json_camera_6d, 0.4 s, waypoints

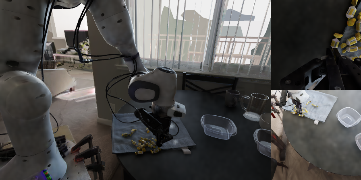R 107 241 684, -1 91 41, -51 -36 79, 7. Camera 557, 0 -92 -40
{"arm": {"position": [0.107, 0.241, 0.684], "rotation": [-0.863, 0.198, -0.466, -0.506, -0.356, 0.786], "gripper": 0.007}}

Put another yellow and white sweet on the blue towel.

{"arm": {"position": [0.175, 0.203, 0.789], "rotation": [-0.941, 0.126, -0.315, -0.339, -0.374, 0.863], "gripper": 0.000}}
